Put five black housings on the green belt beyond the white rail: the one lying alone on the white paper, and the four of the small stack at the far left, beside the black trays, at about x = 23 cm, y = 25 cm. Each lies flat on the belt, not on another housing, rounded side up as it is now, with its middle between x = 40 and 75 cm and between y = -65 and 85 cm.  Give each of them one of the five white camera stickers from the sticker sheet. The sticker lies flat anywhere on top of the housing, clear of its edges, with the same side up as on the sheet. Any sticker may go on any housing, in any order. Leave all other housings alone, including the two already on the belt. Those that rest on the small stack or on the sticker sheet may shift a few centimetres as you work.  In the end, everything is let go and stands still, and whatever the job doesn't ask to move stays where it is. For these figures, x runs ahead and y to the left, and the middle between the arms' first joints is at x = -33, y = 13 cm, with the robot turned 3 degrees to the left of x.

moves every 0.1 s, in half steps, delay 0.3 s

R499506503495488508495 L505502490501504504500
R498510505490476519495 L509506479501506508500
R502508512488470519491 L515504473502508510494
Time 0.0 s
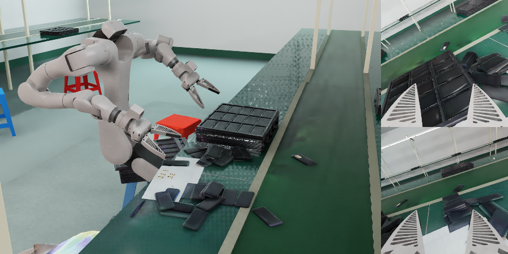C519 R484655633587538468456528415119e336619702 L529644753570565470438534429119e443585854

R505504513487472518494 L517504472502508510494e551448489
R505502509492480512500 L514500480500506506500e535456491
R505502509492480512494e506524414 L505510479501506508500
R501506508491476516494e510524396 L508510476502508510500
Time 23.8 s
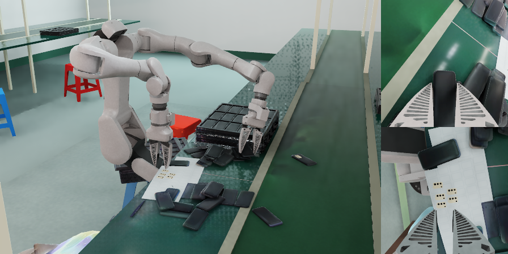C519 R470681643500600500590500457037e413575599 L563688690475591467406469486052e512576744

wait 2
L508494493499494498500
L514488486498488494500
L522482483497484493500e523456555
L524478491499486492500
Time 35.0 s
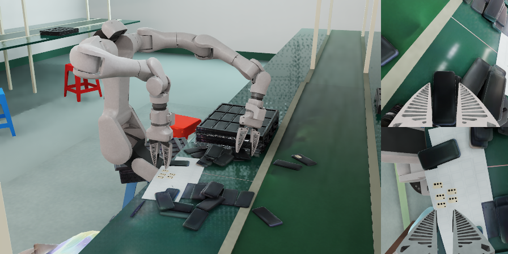C519 R470681643500600500590500457037e413575599 L561689694476591466406470485060e517570758

L502502493
L500502496
L499502498500500500495
L499502498500500500495
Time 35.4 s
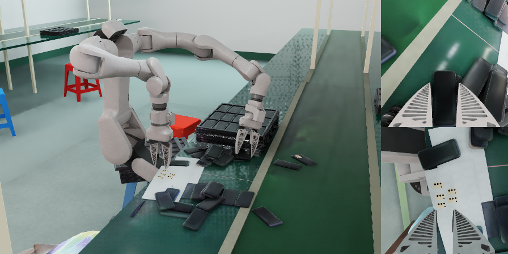C519 R470681643500600500590500457037e413575599 L561691694476591466406470485059e517571757

L499502498500500500492
L501500497500500500492
L499500498500500500492
L499500498500502500492
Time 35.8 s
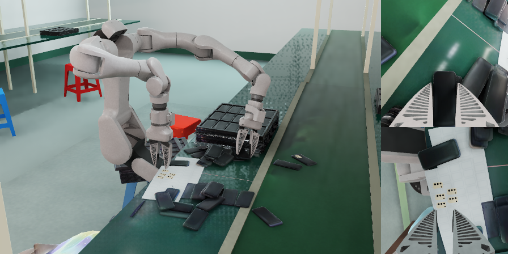C519 R470681643500600500590500457037e413575599 L561691694476591467406470485052e517571756

L500500500500500500495
L500500500500500500495
L502498499500500500506
L502494499
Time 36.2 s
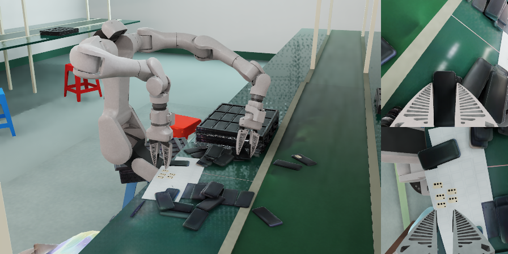C519 R470681643500600500590500457037e413575599 L561691693476591466406470486051e517571756

L502492495
L503488490
L504482488
L504480488
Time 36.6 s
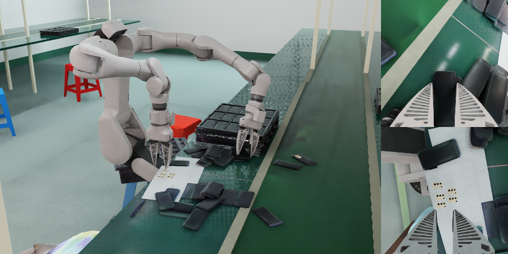C519 R470681643500600500590500457037e413575599 L561691693476591466406470486051e516571755

L505486492
L503492497
L502496499
hold
